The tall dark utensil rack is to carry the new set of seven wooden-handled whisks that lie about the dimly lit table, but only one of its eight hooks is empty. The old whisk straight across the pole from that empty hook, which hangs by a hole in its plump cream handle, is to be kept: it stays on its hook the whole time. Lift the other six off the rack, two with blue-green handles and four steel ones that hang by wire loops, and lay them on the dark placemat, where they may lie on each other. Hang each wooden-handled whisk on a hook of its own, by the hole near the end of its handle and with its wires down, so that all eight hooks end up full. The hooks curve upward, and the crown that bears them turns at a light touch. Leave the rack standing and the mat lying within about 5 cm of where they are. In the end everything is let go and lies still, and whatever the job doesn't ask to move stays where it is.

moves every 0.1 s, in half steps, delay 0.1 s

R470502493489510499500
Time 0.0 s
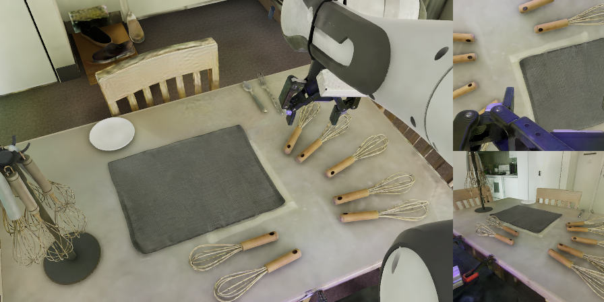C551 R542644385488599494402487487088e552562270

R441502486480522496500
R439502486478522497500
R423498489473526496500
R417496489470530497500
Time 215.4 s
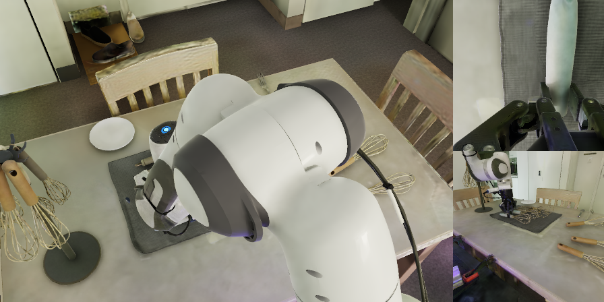C551 R477733386508600503463500593023e512582317

R507506496
R507506496499500498514
R507506496499500498510
R507506496499500498510
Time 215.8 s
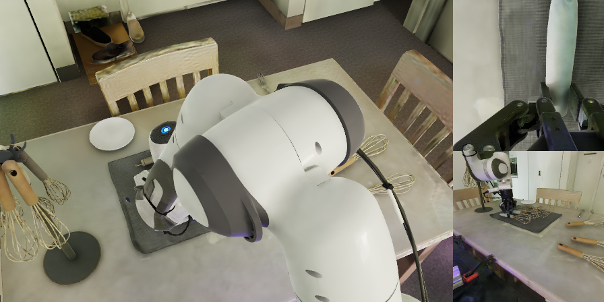C551 R477734385508600503463500593030e512582318

R503502497
R497492499
R494486500
R496486499
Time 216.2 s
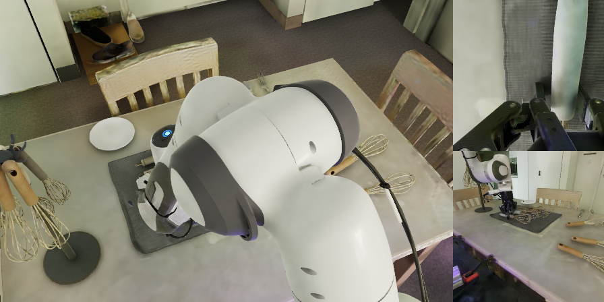C551 R478736385509600503463501593034e511583318

R496486499
R497488499
R499490498
R501494496
R504448494
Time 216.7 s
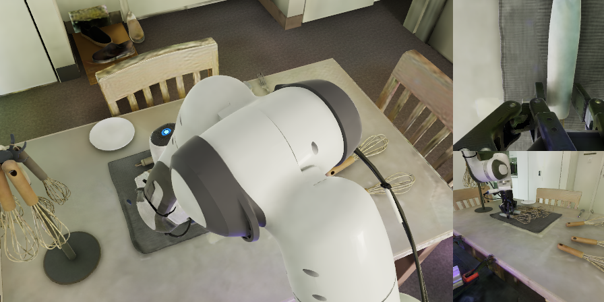C551 R477734386508600504463500593034e512581317

R506404494
R530366501
R551346507497498499500
R575378511496496501507
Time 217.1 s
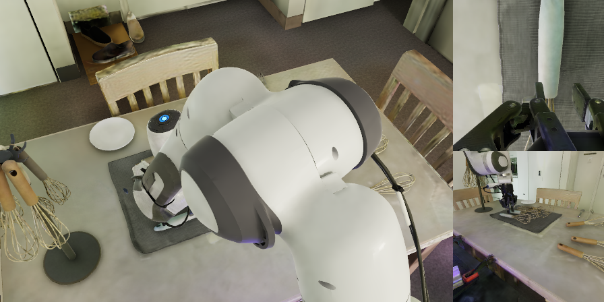C551 R479720388508600504464499593034e517576312

R592416512496492501507
R602454515496492499505
R578480508494492500500
R576496513494492500500
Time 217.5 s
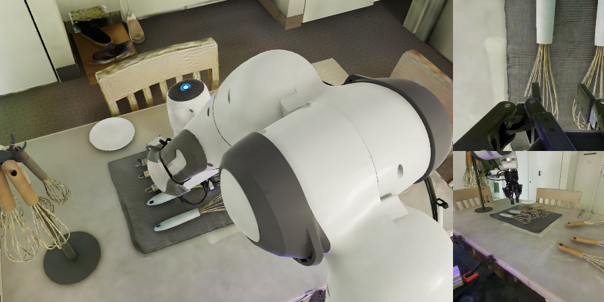C551 R491708392507600505463498593041e526570306

R577504517494490500500
R585506523494492502500
R571506519496492501500
R573506523497494503500
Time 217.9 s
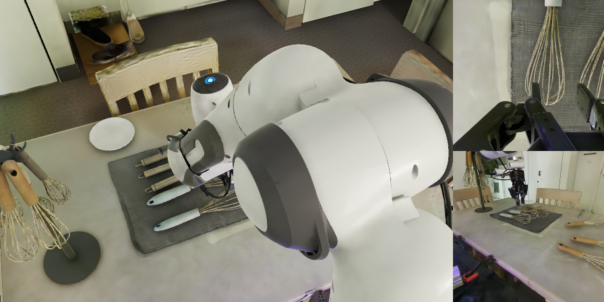C551 R503708395508600504460500592041e529569306

R571508525497492503500
R579508529497492505500
R565508525497494505500
R566510529497494505500
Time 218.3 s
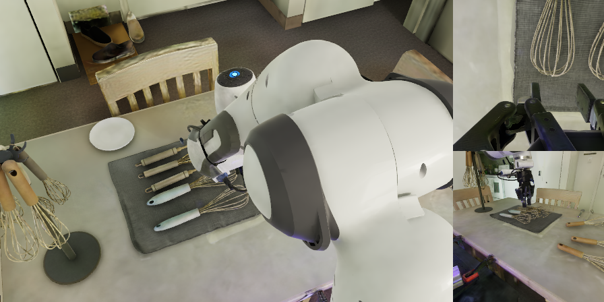C551 R516708399508600503458501591041e532569308

R568512535499494504500
R576514540500492506500
R565516538499494504500
R569518543499494504500
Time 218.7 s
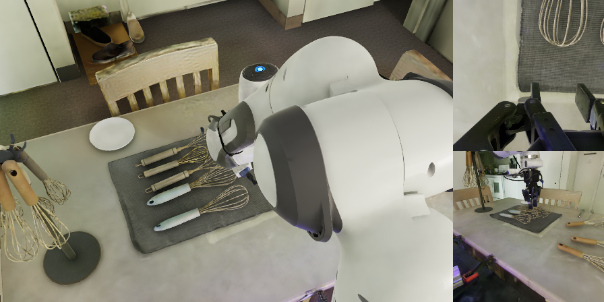C551 R526708401507600502457501590041e534570309

R570520547499492504500
R578520552499492504500
R566520548501494504500
R569520549501494502500
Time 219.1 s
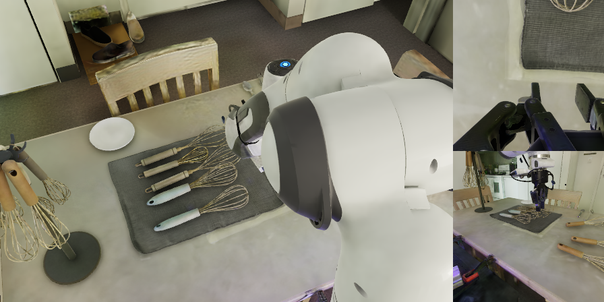C551 R537709405506600502455501589041e536570311

R571522550499492503500
R581522554499492504500
R568522547499494504500
R572522548499494503500
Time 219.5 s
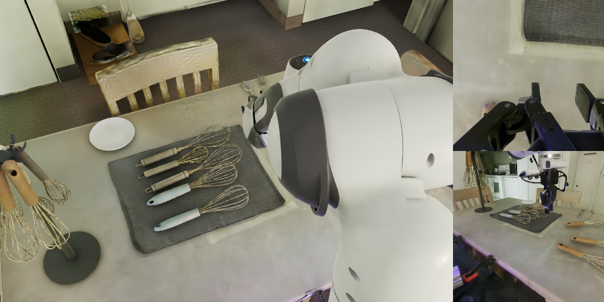C551 R548709410506600503453500589041e538572315

R575522549499492503500
R580522552497492503500
R567520545497494503500
R571522544497494503500
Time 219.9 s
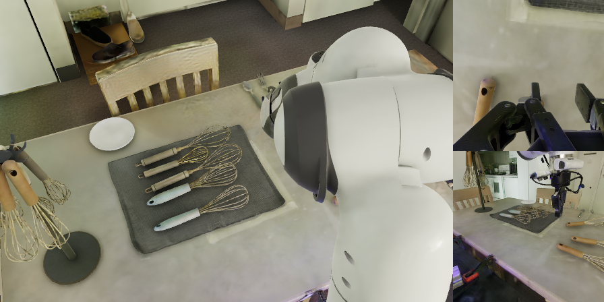C551 R559710415506600504452500588041e541574319

R573522543495492504500
R578522546495492504500
R568522541495494504500
R561522539496494506500
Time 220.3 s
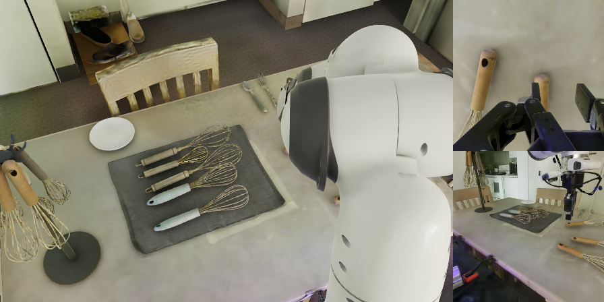C551 R570711419506600503450500587041e543577323

R551522534496494506500
R544520532496494506500
R537520530496494506500
R530520528496494506500
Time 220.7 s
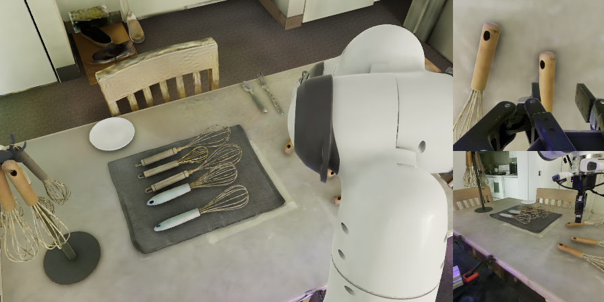C551 R578711422506600503449500586041e546580326

R525520524496494506500
R519520521496496506500
R517518520497496505500
R517518520497496505500
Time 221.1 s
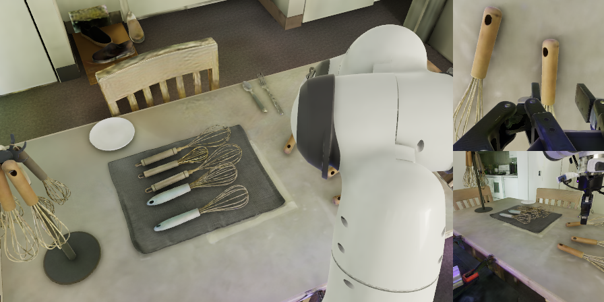C551 R581711424506600503448501586041e547581328

R517518520497496505500
R514518517496496508500
R509518514496496508500
R504518513496496508500
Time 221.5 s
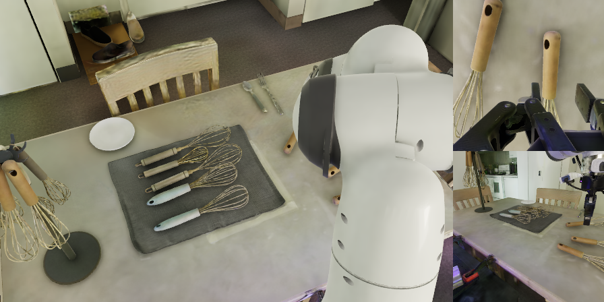C551 R584712425506600503448501585041e547582329

R500518513497496505500
R497518511497498505500
R495516510497498505500
R497516509497498505500
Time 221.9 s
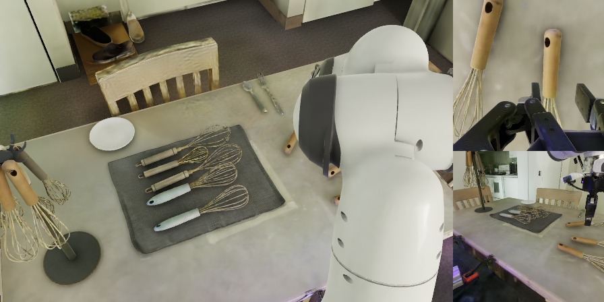C551 R584712425505600502447501585041e548583330

R499510509
R502506506
hold
hold
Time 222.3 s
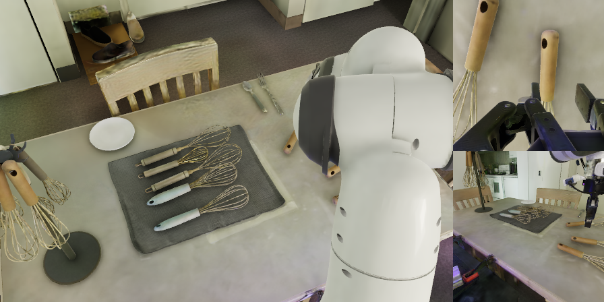C551 R584714427503600501447501585041e548584331

R497496497
R497496497
R497496497
R499496496
R499496496
R499496496
R499496496
R499496496
R510524497514500504500
R518552496527498506500
R522556495529498505500
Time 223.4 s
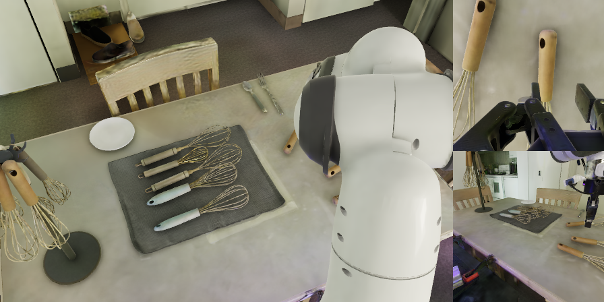C551 R584716428501600506447496585041e549585332

R523566494524498503500
R519564500517498501500
R511560509515498499500
R509556514514500498500
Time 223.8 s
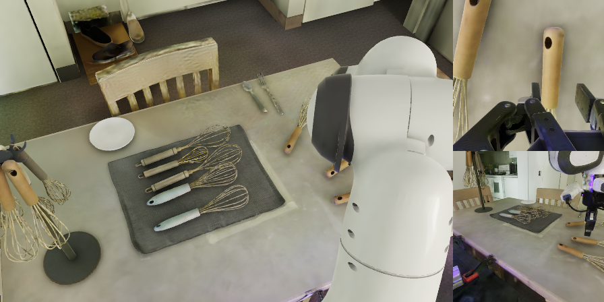C551 R586724426497599514447486584041e553586333

R508546512511500496500
R510540511509500495500
R509534510507500496500
R509532510505500496500
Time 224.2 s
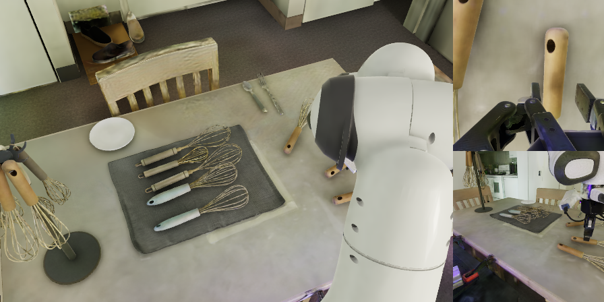C551 R586729427497598517447484583041e555589335

R510532511505500496500
R511532513505498496500
R509532516505498496500
R510528518505500496500
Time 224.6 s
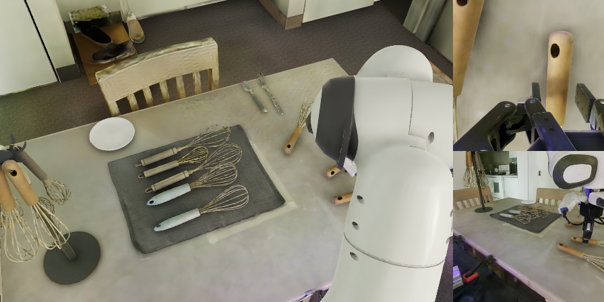C551 R586731427497598517447484583041e555590336

R512524517505500496500
R512518517505500496500
R512516517505500496500
R511514515505500496500
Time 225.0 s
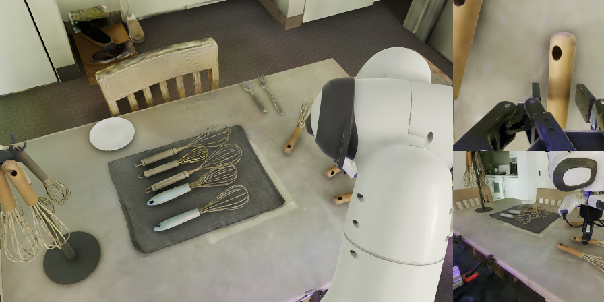C551 R586733427497599517447484583041e555591337

R511514515505500496500
R510514511
R507510508
R504506505
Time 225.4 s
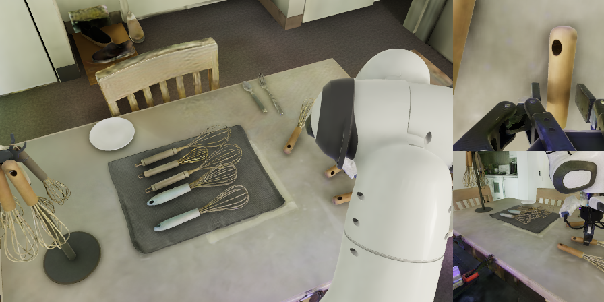C551 R587734428498598519447483583041e556592338

hold
hold
R498496501
R499496498
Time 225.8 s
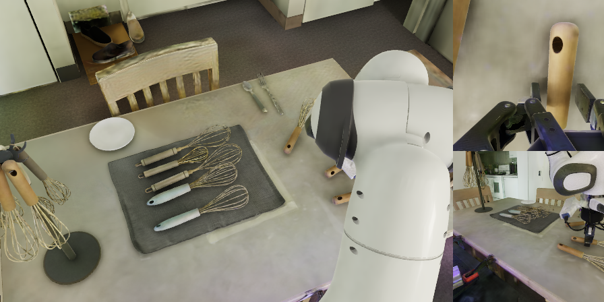C551 R587735429499598519447483583041e556593338

R499496496
R499498496
R499498496
R499498496
R499498496
R499498496
R499498496500500500460
R499498496500500500460
R499498496500500500462
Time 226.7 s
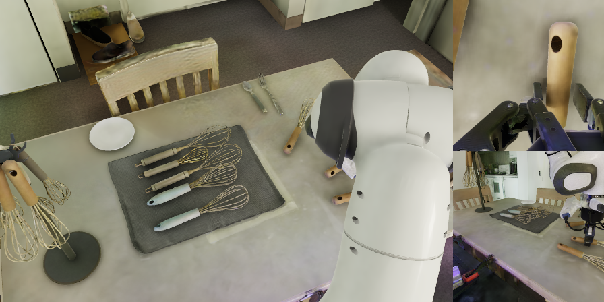C551 R587735429499598519447483583027e556593338

R499498496500500500472
R499498496500500500476
R499498496500500500477
R499498496500500500477
R499498496
R499498496
hold
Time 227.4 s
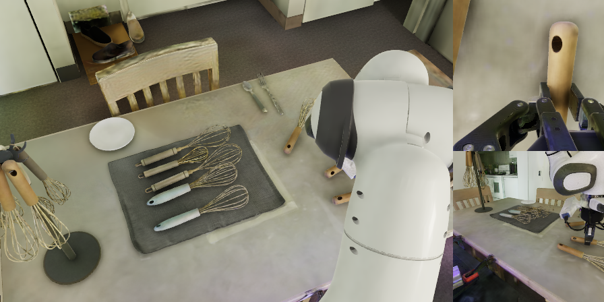C551 R587735429498598519447483583023e556593338

hold
hold
hold
hold
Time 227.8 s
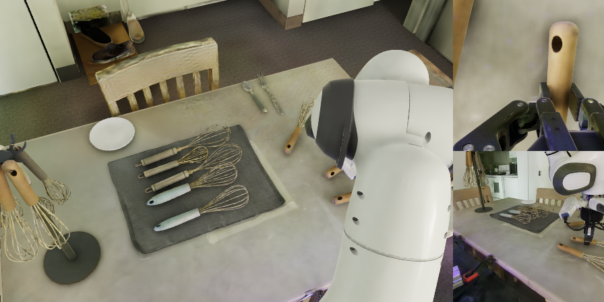C551 R587734428498598519447483583023e556592337

hold
R498450501
R493402498
R474364485493500504490
R454344469482502510490
R431348449473504515490
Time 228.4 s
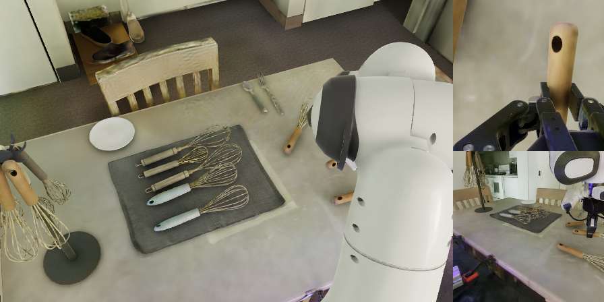C551 R585720430496598520446481582023e554586331

R416358435470508516490
R404378426468508517490
R400392419468510517490
R397402418467510515490
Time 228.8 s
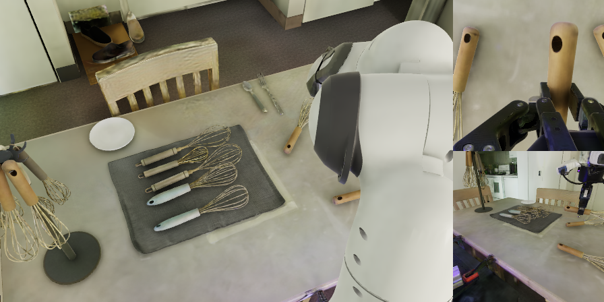C551 R567698422484598507449486585023e549574318

R397406418467510515490
R397406418466508513490
R398404420466508513490
R399404422468508512490
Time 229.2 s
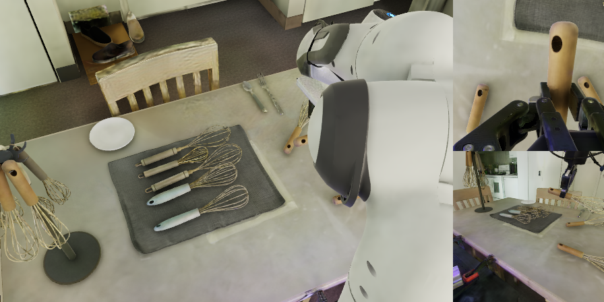C551 R552685413475597496452491587023e547569310

R399404424468510512490
R396402427469510514490
R393400430469510514490
R390400435468510517490
